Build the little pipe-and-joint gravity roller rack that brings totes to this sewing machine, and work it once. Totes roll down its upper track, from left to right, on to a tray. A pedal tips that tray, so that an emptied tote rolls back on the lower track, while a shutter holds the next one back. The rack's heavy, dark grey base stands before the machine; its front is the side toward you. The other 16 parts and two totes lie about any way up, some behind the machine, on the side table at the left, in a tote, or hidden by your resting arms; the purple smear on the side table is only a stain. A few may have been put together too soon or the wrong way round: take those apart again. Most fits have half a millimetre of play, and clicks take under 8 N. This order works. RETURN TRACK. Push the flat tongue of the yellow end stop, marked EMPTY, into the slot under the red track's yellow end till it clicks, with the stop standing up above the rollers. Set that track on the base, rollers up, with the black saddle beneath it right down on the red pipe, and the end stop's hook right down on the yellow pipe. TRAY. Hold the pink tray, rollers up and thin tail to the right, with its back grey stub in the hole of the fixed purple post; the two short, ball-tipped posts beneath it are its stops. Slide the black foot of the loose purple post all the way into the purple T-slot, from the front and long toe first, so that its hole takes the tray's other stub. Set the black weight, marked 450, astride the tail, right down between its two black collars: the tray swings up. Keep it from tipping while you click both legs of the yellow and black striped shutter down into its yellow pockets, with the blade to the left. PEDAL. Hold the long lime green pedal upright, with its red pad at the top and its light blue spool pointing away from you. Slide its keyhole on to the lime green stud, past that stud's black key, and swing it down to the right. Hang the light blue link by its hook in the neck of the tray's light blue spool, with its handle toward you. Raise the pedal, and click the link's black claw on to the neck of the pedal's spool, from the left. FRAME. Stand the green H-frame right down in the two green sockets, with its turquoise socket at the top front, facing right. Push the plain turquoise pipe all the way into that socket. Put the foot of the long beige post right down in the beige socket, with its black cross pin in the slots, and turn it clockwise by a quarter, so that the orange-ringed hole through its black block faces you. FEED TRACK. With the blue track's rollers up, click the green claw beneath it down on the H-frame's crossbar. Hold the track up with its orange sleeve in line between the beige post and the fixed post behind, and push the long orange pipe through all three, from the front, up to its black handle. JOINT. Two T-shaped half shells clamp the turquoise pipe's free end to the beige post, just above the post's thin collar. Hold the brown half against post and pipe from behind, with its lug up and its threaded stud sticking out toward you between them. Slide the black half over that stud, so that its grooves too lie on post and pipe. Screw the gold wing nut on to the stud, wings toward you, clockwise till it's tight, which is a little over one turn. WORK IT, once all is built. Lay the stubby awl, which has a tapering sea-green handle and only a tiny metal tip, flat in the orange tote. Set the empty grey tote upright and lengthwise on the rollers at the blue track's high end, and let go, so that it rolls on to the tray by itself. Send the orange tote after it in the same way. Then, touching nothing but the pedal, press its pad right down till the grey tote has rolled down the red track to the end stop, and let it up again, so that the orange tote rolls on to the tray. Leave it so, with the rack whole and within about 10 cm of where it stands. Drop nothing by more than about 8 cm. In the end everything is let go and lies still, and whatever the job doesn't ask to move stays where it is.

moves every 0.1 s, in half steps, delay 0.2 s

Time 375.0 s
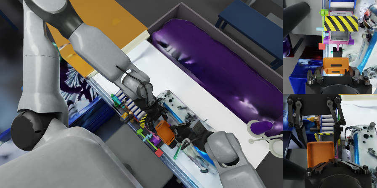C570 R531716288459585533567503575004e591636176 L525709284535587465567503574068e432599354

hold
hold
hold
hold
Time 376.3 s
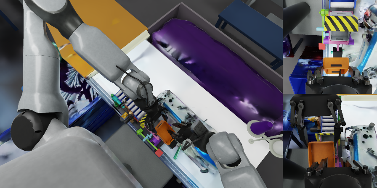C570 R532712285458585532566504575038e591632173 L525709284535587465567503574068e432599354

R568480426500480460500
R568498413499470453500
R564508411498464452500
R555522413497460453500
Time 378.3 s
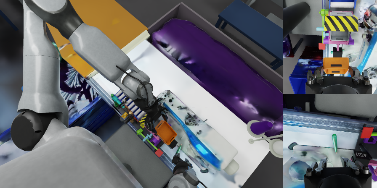C570 R551757257523590538416499554039e593629185 L525709284535587465567503574068e432599354

R488528492
R494502500
hold
hold
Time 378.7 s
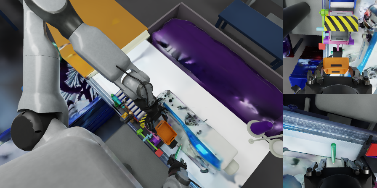C570 R550763256523590538413501550039e593635192 L525709284535587465567503574068e432599354

R502514506
R506528513
R507536518
R507538518
R506534516
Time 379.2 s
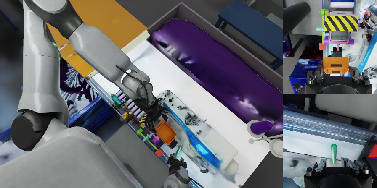C570 R551768259523590538414501550039e593638195 L525709284535587465567503574068e432599354

R505530515
R502524511
R502520509
R501514507
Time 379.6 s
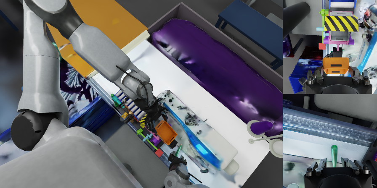C570 R552773261523590538414501550039e592641197 L525709284535587465567503574068e432599354

R500508506
R498502504
hold
hold
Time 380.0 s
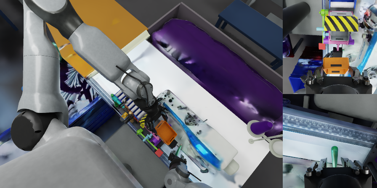C570 R553775261523590538414501550039e592642199 L525709284535587465567503574068e432599354

hold
R498500501500500503460
R498500501500500503460
R504498502500500500473
R503500500500500500486
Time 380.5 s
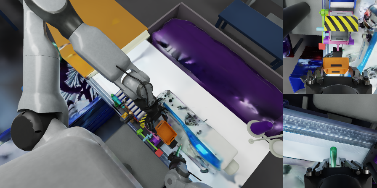C570 R552775262522590538413500550014e592642198 L525709284535587465567503574068e431599354

R502500499500500500486
R500500500500500500486
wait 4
R500482500 L473524460498504486490
R500464500 L448548421498508473490
R487454466503492510490 L434558377478510469490
R474454433508484522490 L460548371463510460490
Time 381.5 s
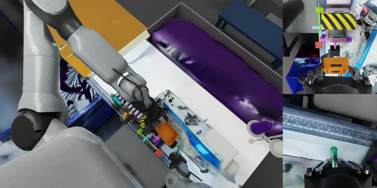C570 R552772262522590538413500550014e592638193 L522713279545582465569493572068e430606355

R471474398510476533490 L487546408453498469490
R468492388514468538490 L509544443445492479490
R480502396516464534490 L514532485470492489490
R484502414516462531490 L501522504494496500490
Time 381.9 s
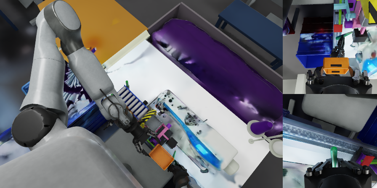C570 R540766244485586549407471523014e590628172 L520721258563551441568500573068e430625358

R489496435519458528490 Le514492501
R490492445521454527490 Le518488500
R492484454523450520490
R489478459524448516490
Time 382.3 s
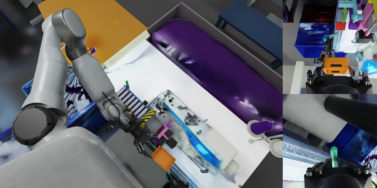C570 R535763234454572551413451491014e587624162 L521722258564550441567501574068e431630358

R488460471527448513490
R490452477528446511490
R494436484529446504490
R497426490533448498490
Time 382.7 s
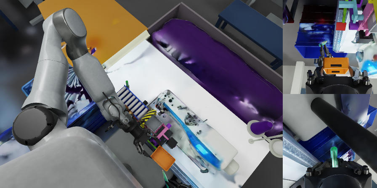C570 R531753226426555538434449445014e589623167 L520722258564550441568501574068e432629358

R500410500536450493490e486464462 Le516490500
R501402502536450487490e478462440 Le516490500
R507394520538454480490
R508392525537456476490
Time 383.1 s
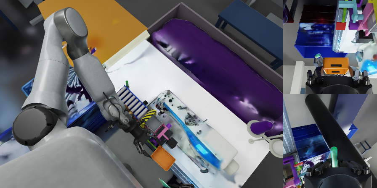C570 R530738224417552522457466416014e588618165 L521722258564550441568501574068e433628358

R513394539535458467490e463464432
R518402548531460460490e465472441
R511418583525470452490
R503438605514480446490
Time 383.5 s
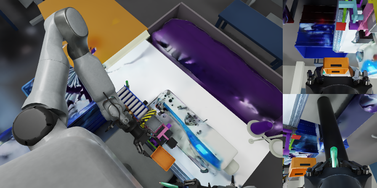C570 R532716232429569510483496402014e583607158 L520722258564550441568501574068e434628358

R470462610501496449490
R444486606494510456490
R452498552493502477490 Le510494499
R477500504498492494490 Le510494499
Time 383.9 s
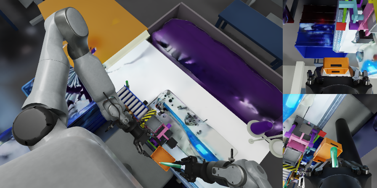C570 R529710253454588513478503402014e583597165 L520722258564550441568501574068e434628358

R496502495
hold
hold
hold
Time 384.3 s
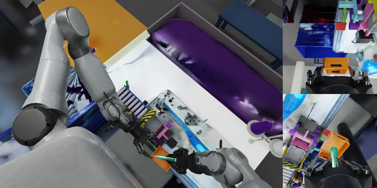C570 R526710254456589510482502402014e584592174 L520722258564550441568501574068e435627358

hold
R500506500
R501510502
R500512500
R500512500
R500514500
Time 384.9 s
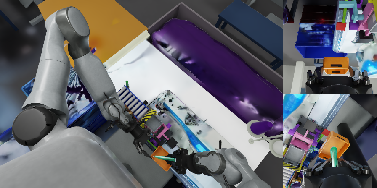C570 R526711254456589510482502402014e584592175 L520722258564550441568501574068e435627358

R503514500
R502512499
R500512500
R500512500
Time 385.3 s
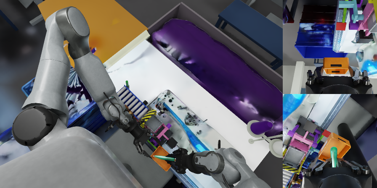C570 R527713254456589510482502402014e585593176 L520722258564550441568501574068e435627358

R500514500
R500514500
R500514497
R500512497
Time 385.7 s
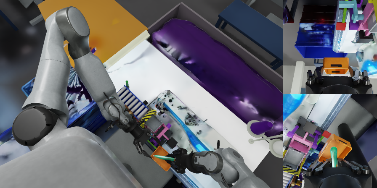C570 R526716254456589510482502402014e586594178 L520722258564550441568501574068e435627358

R500512500
R500512500
R500514500
R499514498
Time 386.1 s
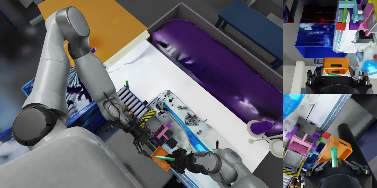C570 R526718254456589510482502402014e586595179 L520722258564550441568501574068e435627358

R500514497
R502512499
R500512500
R500514500
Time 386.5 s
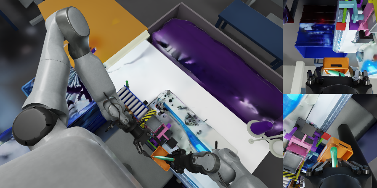C570 R527721254456589510482502402014e587596180 L520722258564550441568501574068e435627358

R499514498
R500514500
R500512500
R502508499
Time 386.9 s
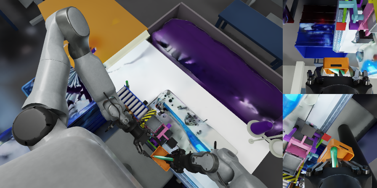C570 R526723254456589510482502402014e587597182 L520722258564550441568501574068e435627358

hold
hold
hold
R500500500501500502516
